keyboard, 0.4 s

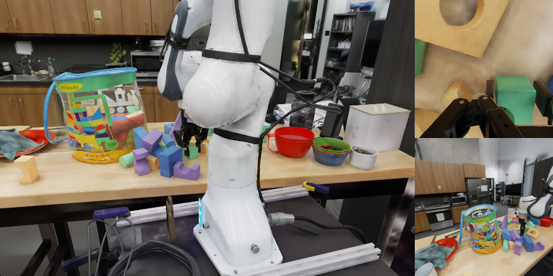R -52 396 861, 0 100 0, -77 0 -64, 48. Camera 421, 0 37 93, 100 0 0

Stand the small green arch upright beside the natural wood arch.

> a1 r2 x48
